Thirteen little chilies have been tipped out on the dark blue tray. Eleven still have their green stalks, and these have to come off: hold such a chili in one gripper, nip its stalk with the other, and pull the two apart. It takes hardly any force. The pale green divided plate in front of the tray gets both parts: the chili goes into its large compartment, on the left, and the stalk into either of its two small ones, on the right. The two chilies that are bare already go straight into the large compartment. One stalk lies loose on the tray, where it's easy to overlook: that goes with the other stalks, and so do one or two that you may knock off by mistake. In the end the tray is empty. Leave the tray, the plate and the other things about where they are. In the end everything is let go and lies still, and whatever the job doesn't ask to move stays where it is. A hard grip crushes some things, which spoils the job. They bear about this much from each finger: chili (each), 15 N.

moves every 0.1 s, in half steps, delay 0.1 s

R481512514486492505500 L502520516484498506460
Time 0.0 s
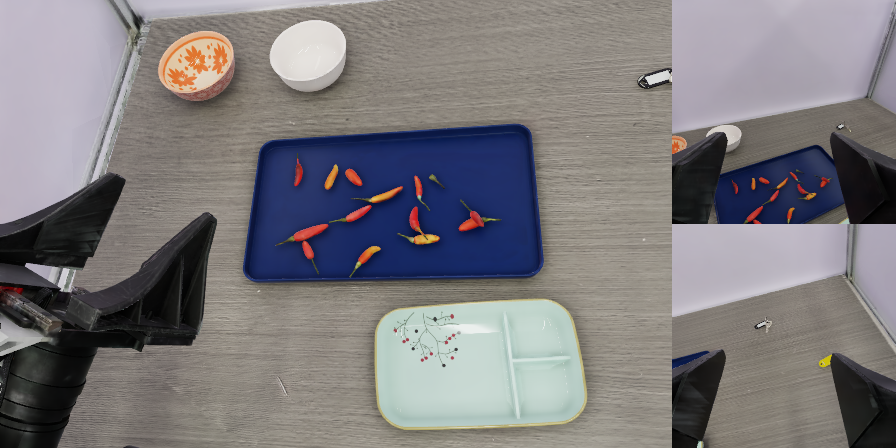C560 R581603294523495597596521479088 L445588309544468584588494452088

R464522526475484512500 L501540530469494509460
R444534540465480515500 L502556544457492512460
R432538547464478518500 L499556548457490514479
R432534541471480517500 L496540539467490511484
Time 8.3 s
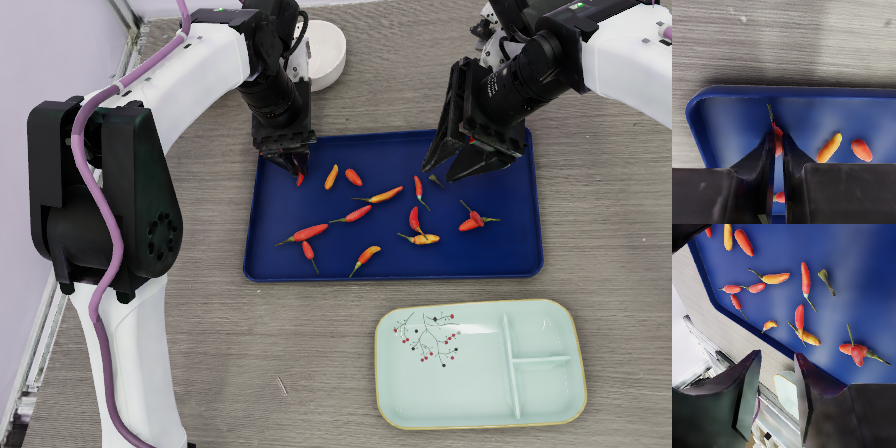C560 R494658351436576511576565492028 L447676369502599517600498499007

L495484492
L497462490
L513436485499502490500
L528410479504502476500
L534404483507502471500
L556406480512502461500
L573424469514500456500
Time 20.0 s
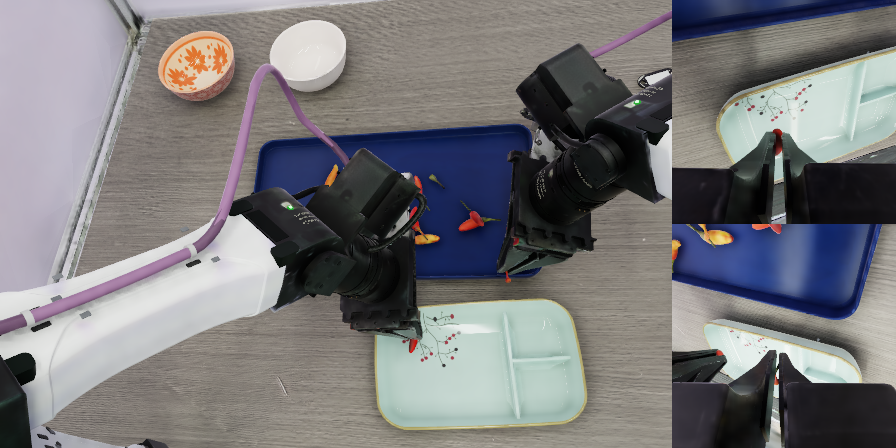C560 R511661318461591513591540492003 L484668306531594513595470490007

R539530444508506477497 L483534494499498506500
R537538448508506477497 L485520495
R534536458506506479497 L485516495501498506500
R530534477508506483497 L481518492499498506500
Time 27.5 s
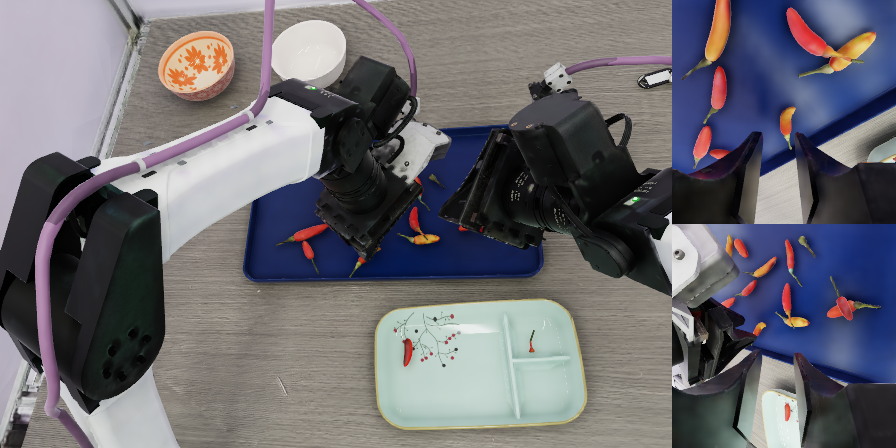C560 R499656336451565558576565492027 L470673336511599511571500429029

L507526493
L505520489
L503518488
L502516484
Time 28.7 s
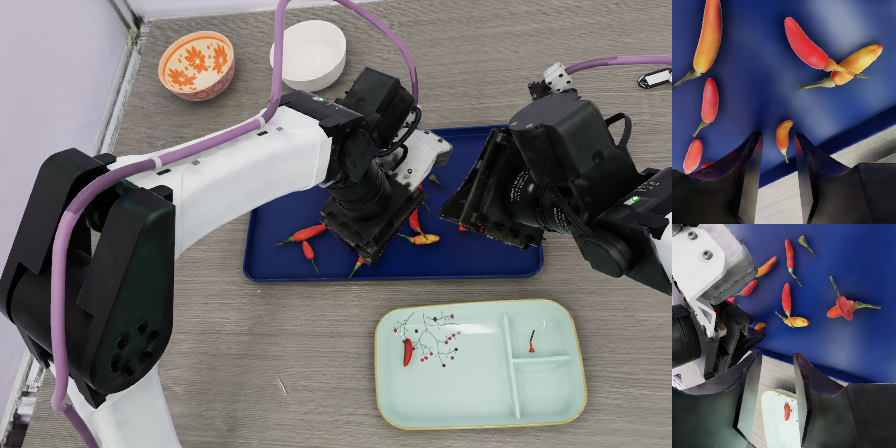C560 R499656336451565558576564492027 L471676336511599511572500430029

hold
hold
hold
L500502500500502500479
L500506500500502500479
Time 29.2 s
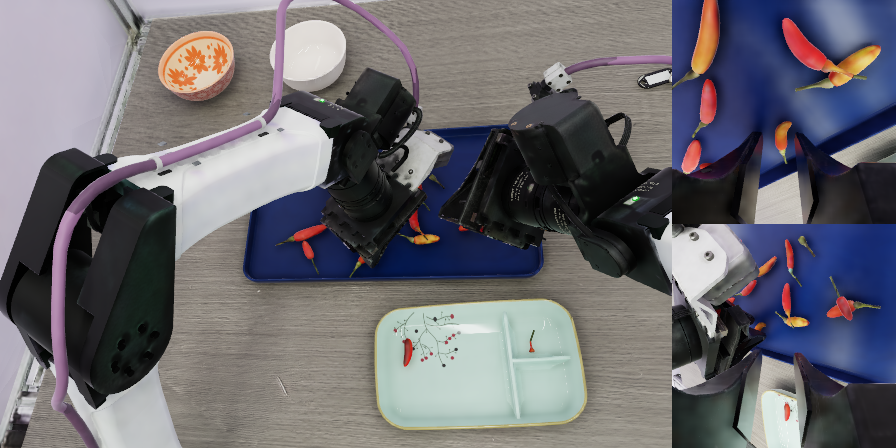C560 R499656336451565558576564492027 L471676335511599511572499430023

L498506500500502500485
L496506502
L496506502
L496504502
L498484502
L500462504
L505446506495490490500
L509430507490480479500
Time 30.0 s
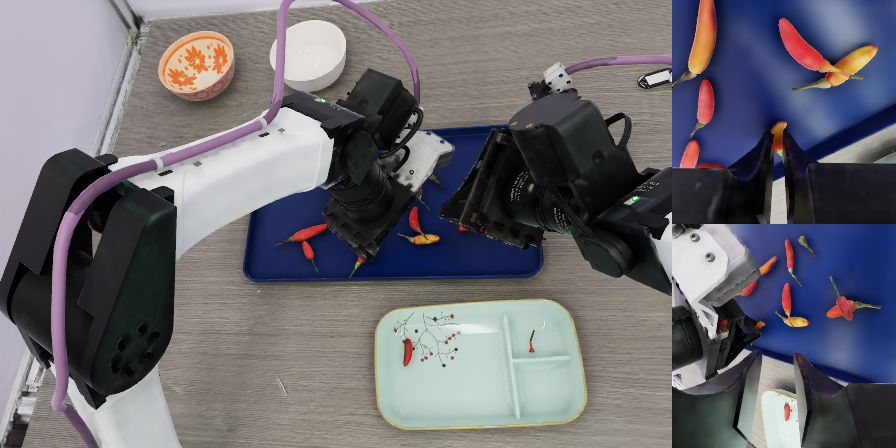C560 R499656336451565558576564492027 L471676335511599510572499430009

L517424512485470469500
L524422516482464462500
L536426519480462458500
L548434517480462456500
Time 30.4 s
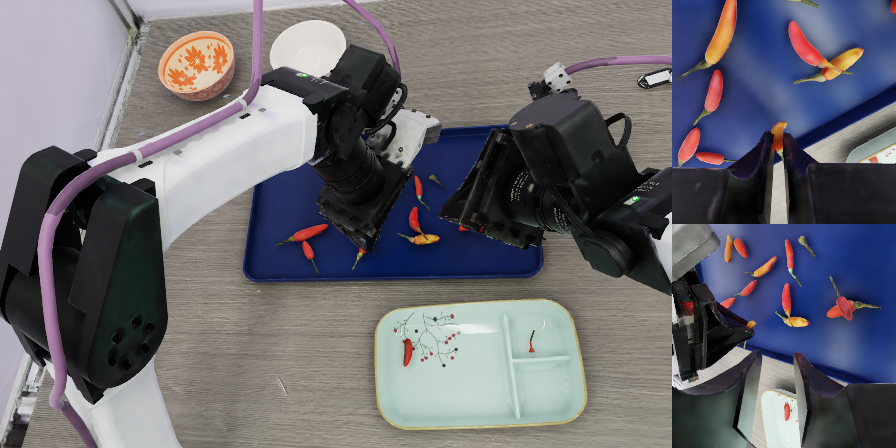C560 R499656336451565558576564492027 L473670337522597506580486442009

L558448516478462456500
L560460518476462456500
L560470522474460456500
L561476528475460454500
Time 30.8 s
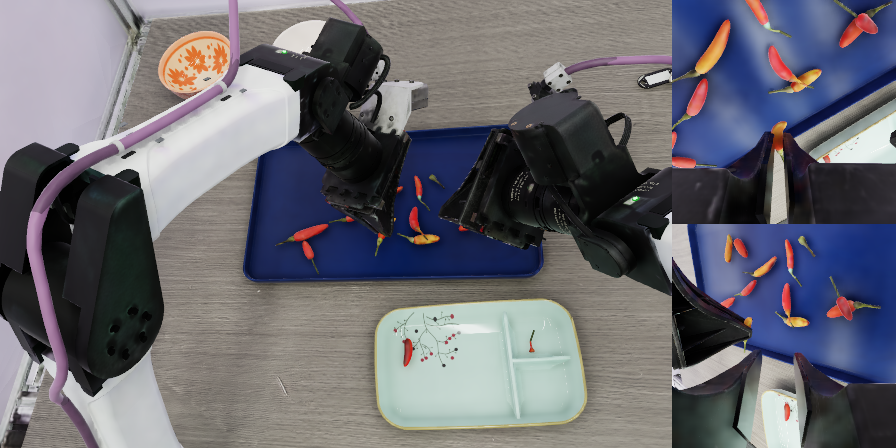C560 R499656336451565558576564492027 L480666338537593501585467459009

L561474532480462456500
L560472536486466457500
L553472533488470461500
L539476526491478471500
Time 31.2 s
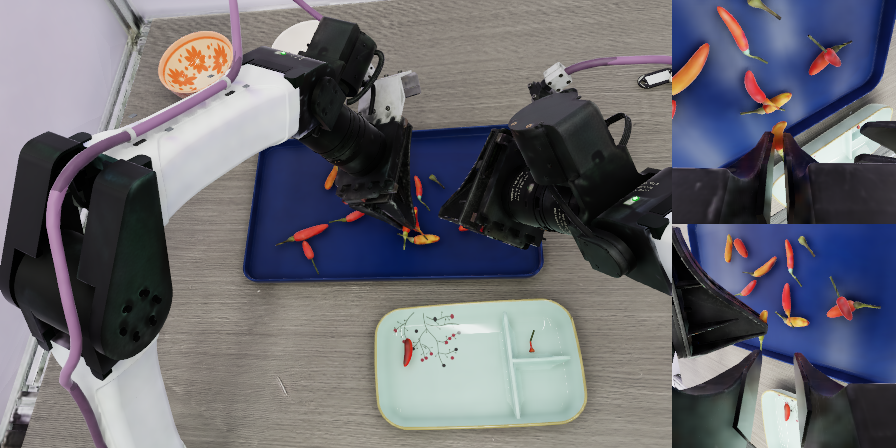C560 R499656336451565558576564492027 L487666341550586501584451477009

L530482521492482475500
L524488516490484477500
L522492516490484477500
L522494516490484477500
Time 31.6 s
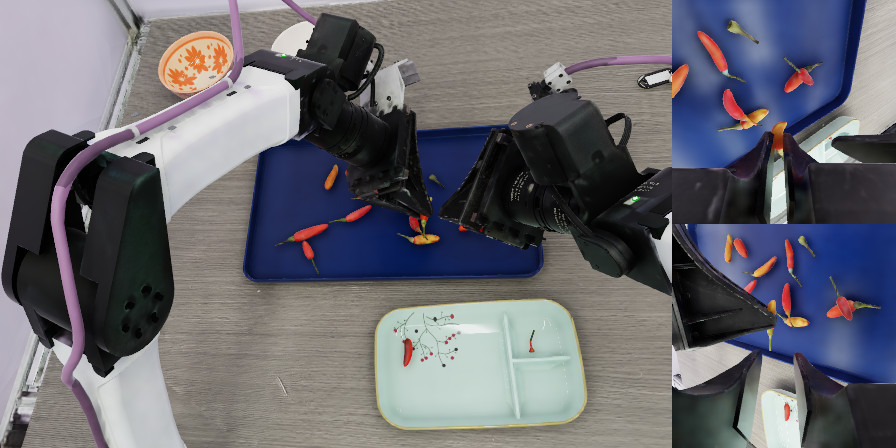C560 R499656336451565558576564492027 L491665343557582502581444486009

L522492516492484477500
L519490514494488480500
L513486513496492484500
L509484513499496486500
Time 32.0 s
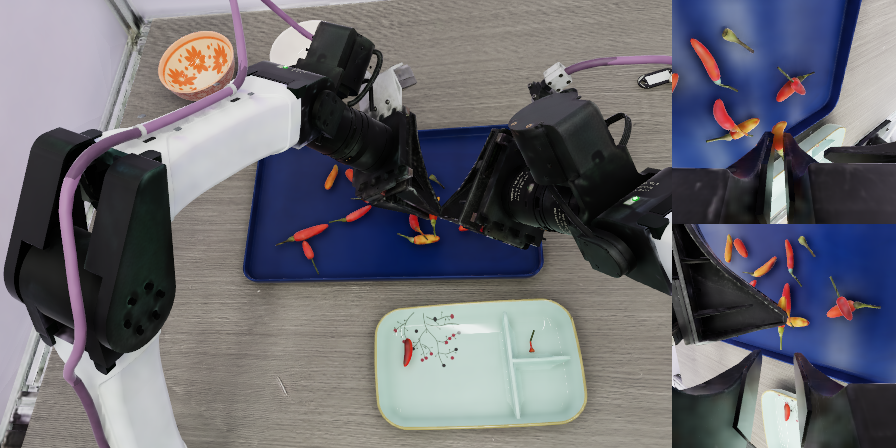C560 R499656336451565558576564492027 L493666344561579503579439493009

L505486512499498488500
L503488510499500490500
L501488508497500490500
L501490508499500492500
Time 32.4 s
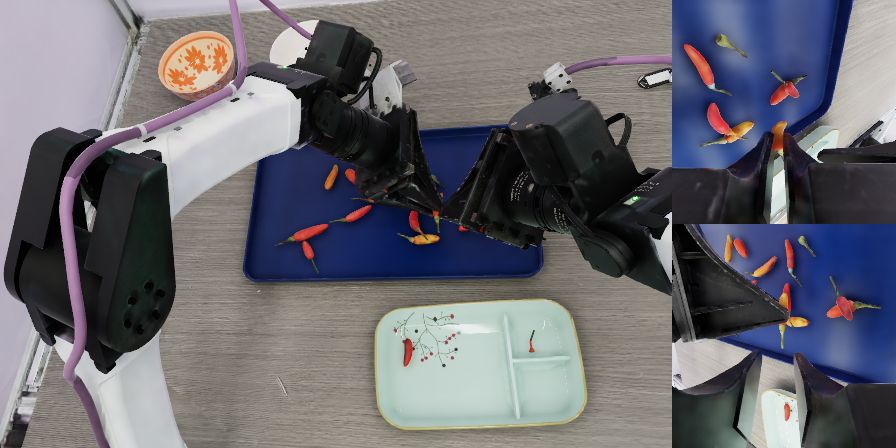C560 R499656336451565558576564492027 L493665344563578503578438493009

L503490506
L505490506
L504492504
L502494504
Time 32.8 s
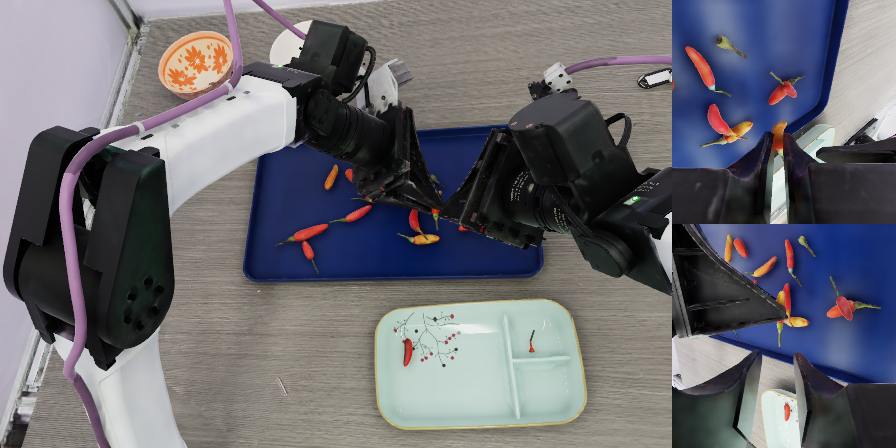C560 R499656336451565558576564492027 L493665345565576503576435494009

L502494504
L502494504
L502496504
L502496504
L502496504
L500496504
L500496504
hold
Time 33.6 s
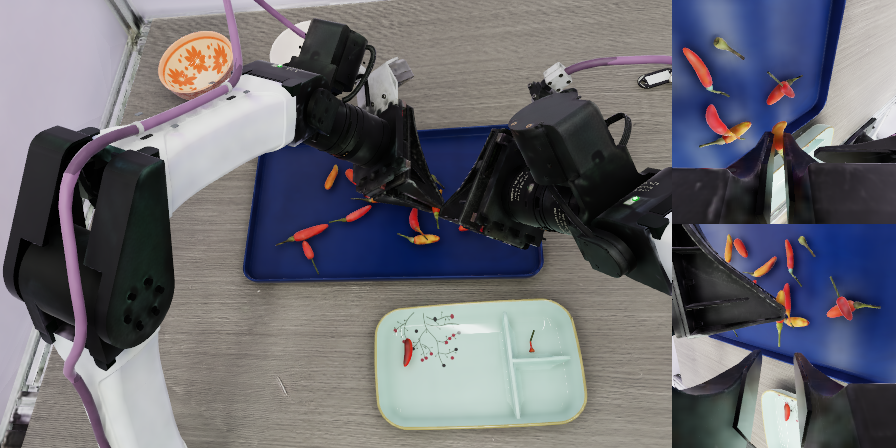C560 R499656336451565558576564492027 L493665345565576503576435494009

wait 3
R490510501
R482520502
R476528504
R473530507
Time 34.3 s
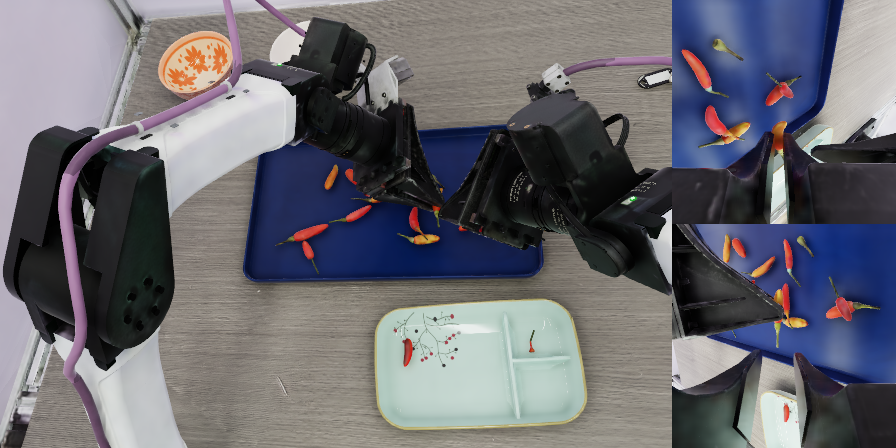C560 R498658336451566557577564491027 L493664345565576503576435494009

R473522509
R479506510505502506500
R481500512505504506500
R481502512505504506500
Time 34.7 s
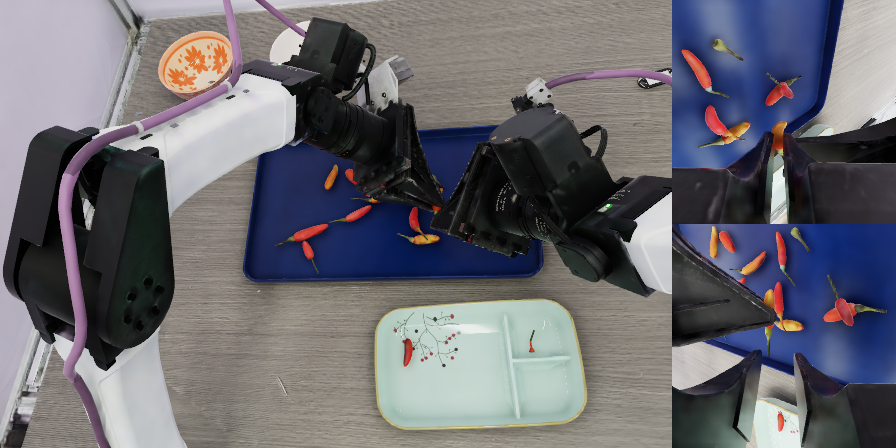C560 R496662336452567556577563492027 L493664345565576503576435494009

R479508510502502504500
R479514508
R480512506
R482504506
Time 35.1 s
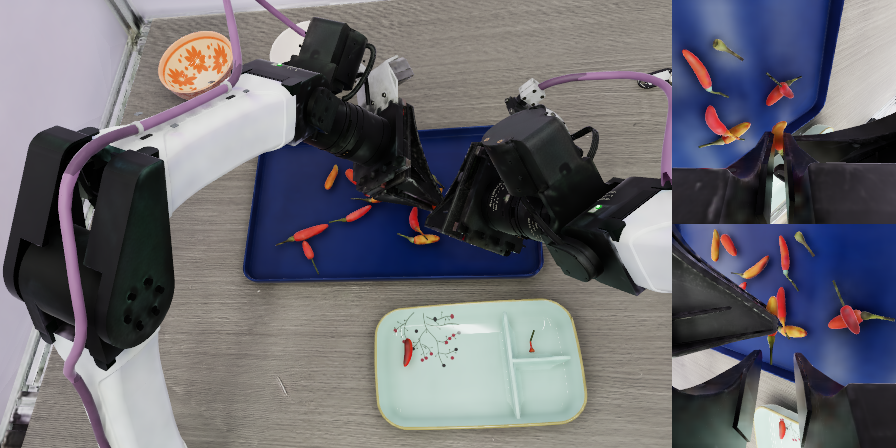C560 R494664337451567556577563492027 L493664345565576503576435494009

R486500505503504506500
R488496505503504506500
R490496505502504504500
R492500503
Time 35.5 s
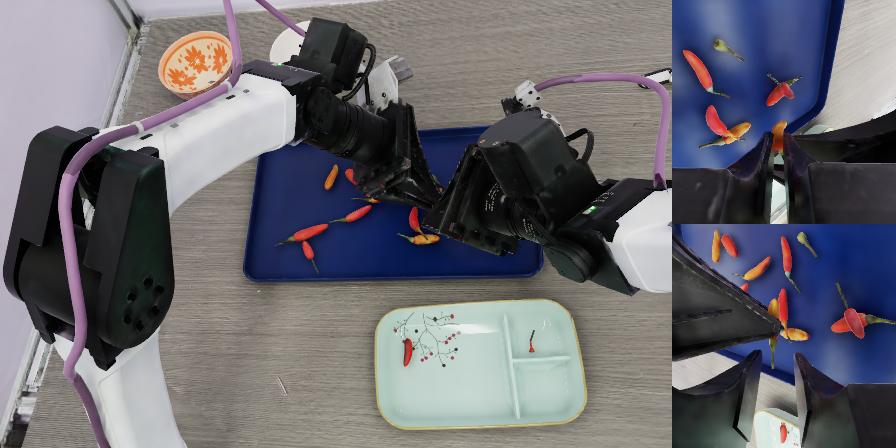C560 R493664337451566557577564492027 L493664345565576503576435494009

R492500501
R492500501
R494500501
hold
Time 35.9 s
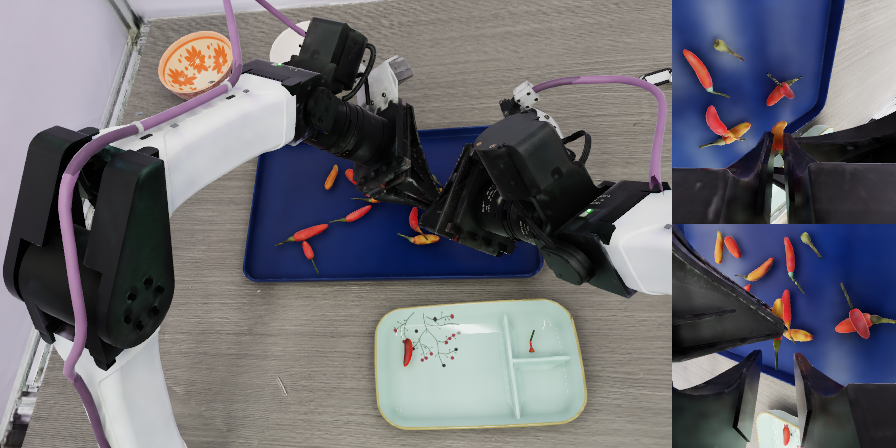C560 R492664337451565558576564492027 L493664345565576503576435494009

hold
hold
hold
hold
R500500500500500500473
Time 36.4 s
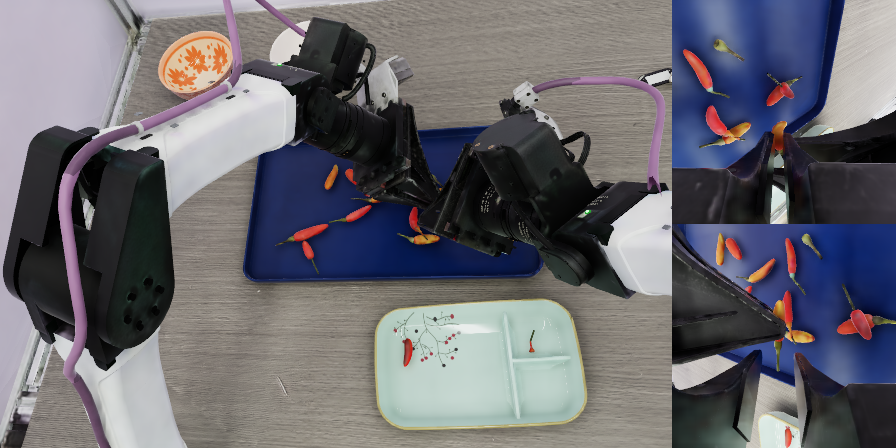C560 R492664338451565558576565491027 L493664345565576503576435494009

R500500500500500500473
R500500500500500500483
hold
hold
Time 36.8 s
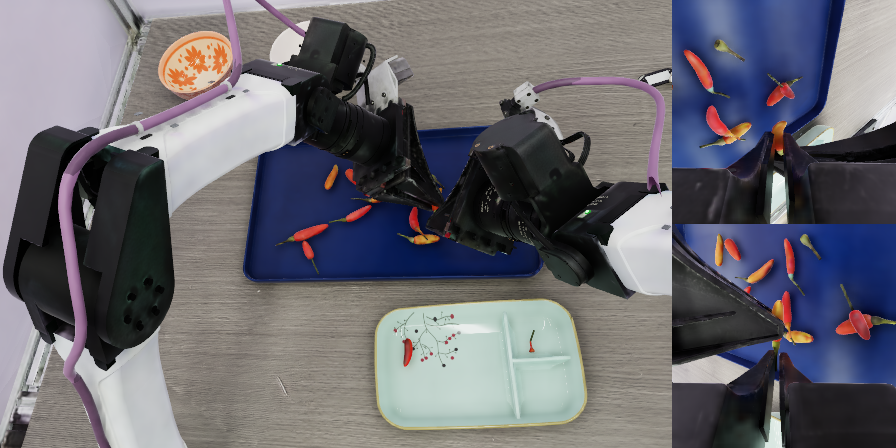C560 R492664338452565558576564491004 L493664345565576503576435494008

hold
R499498494
R499496490
R500496484 L500500500
R500494476
R501488468 L500496502
R502480458 L502490504
R523478448 L487482491
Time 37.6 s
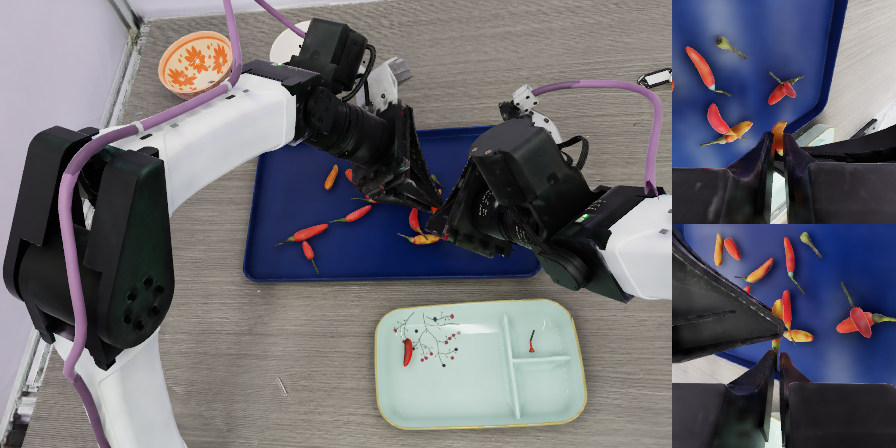C560 R492664336452565559576564491004 L493665345564577502577436495008

R542478440 L472476479
R564484437493496493496 L465480447503500506500
R571486441488494485497 L462486419503500514500
R569492443486492479497 L467496409504500520500
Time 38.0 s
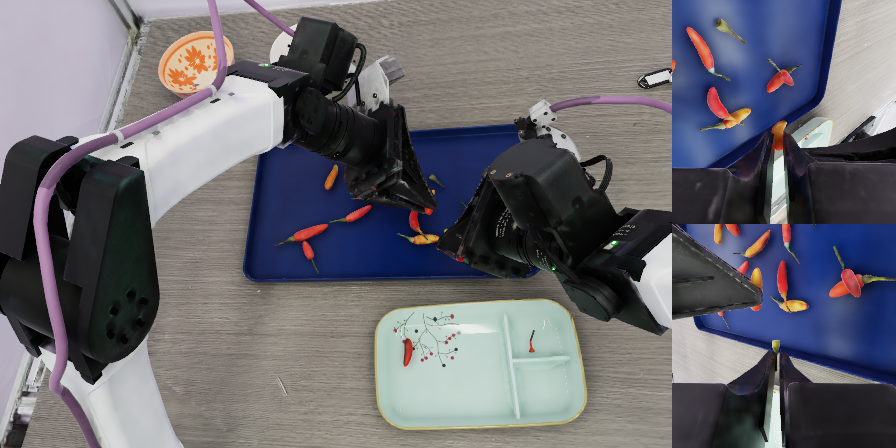C560 R496661329452565559576564492004 L490661342564576505577436494008

R576508436481492472497 L475506404504500524500
R581520428479490466497 L482516397503498526500
R583528424476490464496 L483522403501496526500
R587532421476490462497 L481522405501494528500
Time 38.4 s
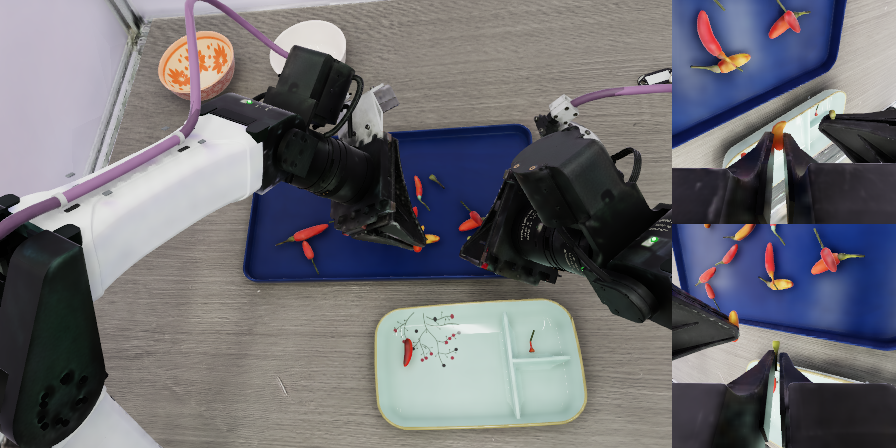C560 R503657323456572554582556492004 L487659326557582507582444491008

R591534419476492460497 L479522410503494528500
R589534421478492462497 L477524410501494530500
R581546422478492460496 L475526404501492530500
R571558421478492460496 L473528404501490532500
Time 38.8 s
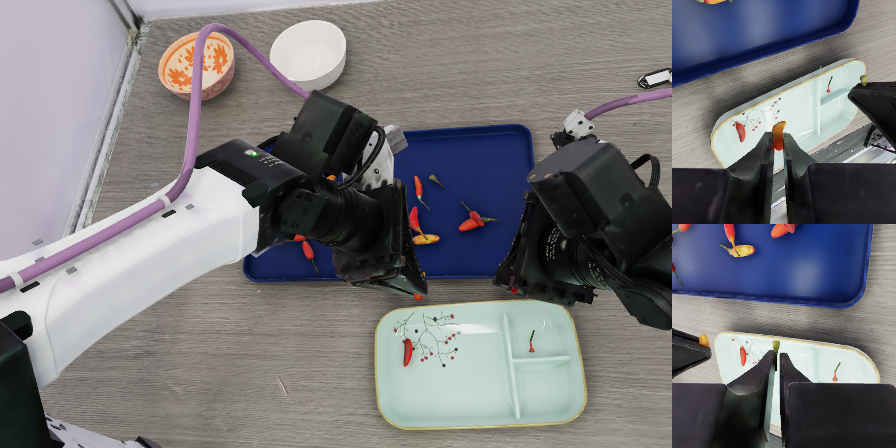C560 R511659315464580547589545491004 L487658313548587510587453488008

R561566424478494460497 L471532408501490532500
R550570437483494468497 L470542417501490532500
R542568454486496475497 L471550430501488530500
R537566470490498481497 L468556441499488528500
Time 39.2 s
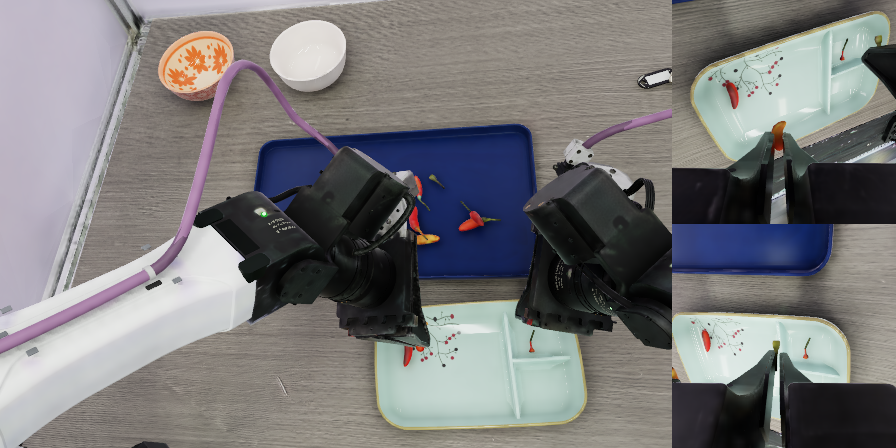C560 R515665308472587541593535491004 L487660300539591512592462487008

R532560479492498485496 L469552451501490526500
R525546486495498490496 L473542466500490520500
R521532488497498492496 L476542478502492516500
R519524490497498492497 L477542488501492512500
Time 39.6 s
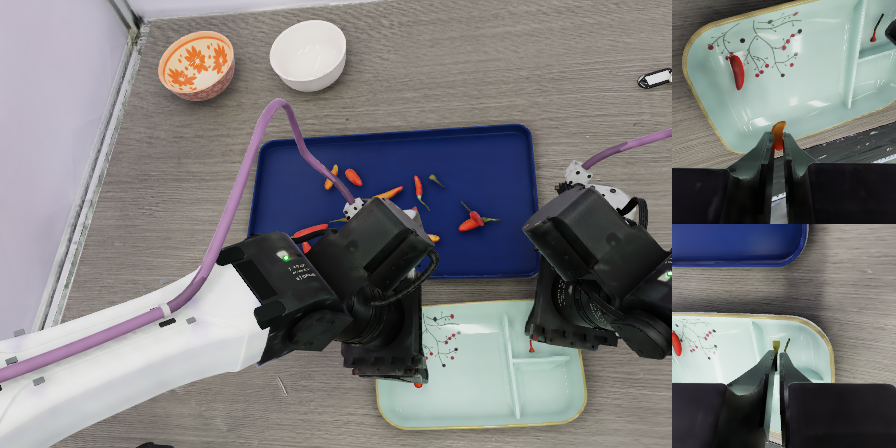C560 R516670307474588539594532490004 L485664294532594513594469489008

R521520488497498492497 L479544492501494510500
R521520486495498490497 L486540497501496508500
R523520486495498490497 L492538499503498506500
R523522484495498490497 L492542499503498506500
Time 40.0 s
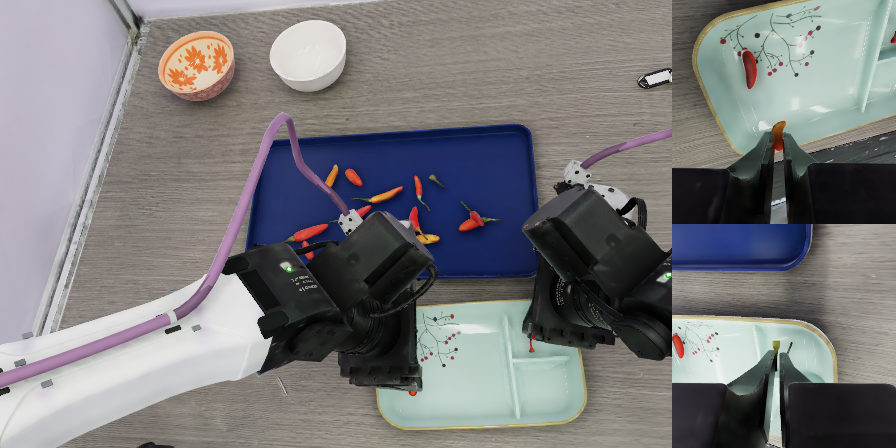C560 R516671307474588540594532491004 L484666293530594513595471491008

R523520484495498490497 L490546497501498508500
R517516488495500492497 L487542495501498508500
R512506495 L490534497501500508500
R508504497 L489528495501500506500
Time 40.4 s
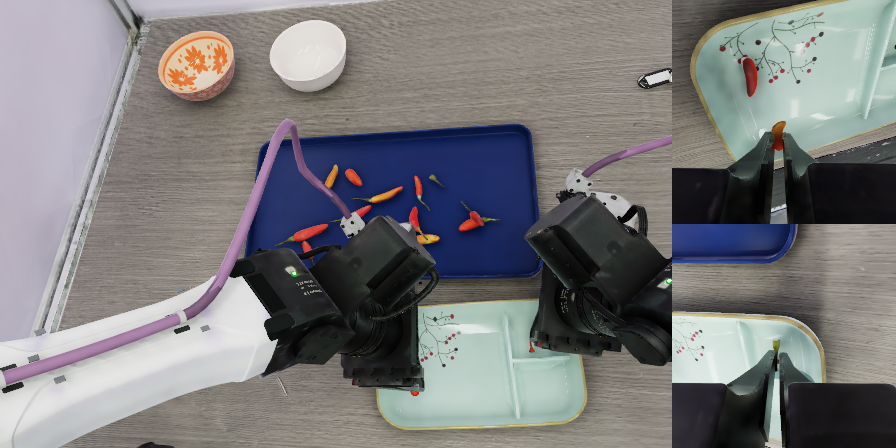C560 R518673306476589539595529491004 L484669294530594514595471492008

R506502495 L489526495501500506500
R504500496 L487528495501500508500
L487528493499500508500
L487524493499500508500
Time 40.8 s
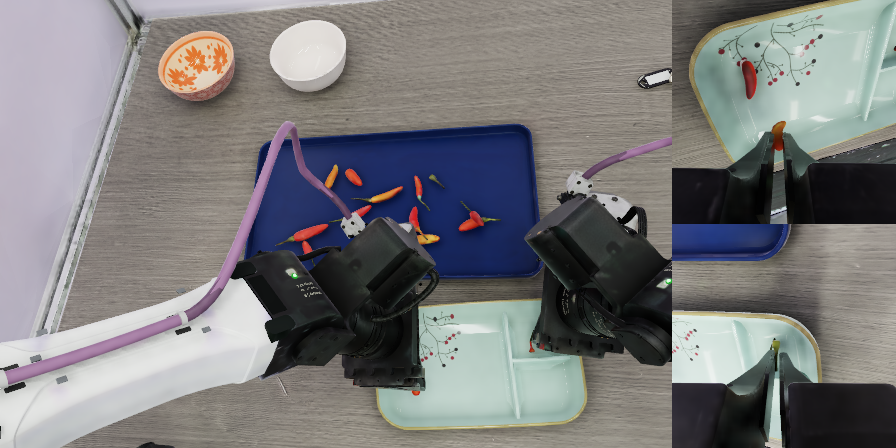C560 R518673305477590538596528491004 L484670294530594514595471491008

L492516497
L496506500
R498498502
R496498502
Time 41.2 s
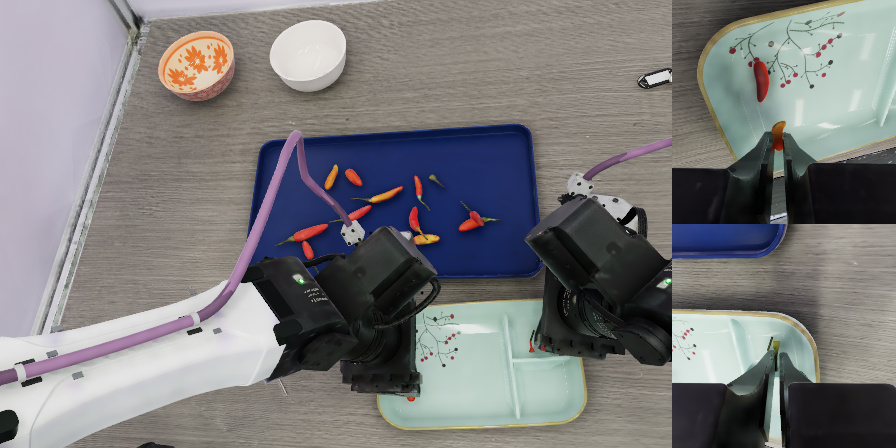C560 R519673305478590537596528491004 L483672293527595514596474491008

R498498502
R496498502
R498498502
R498498502
R498498502
R496498502
R498498502
R498498502
R498498502
R498498502
R498498502
R498498502
R498498502
R498498502
R498498502502500502514 L500500498500500500508
R498498502502500502509 L500500498500500500508
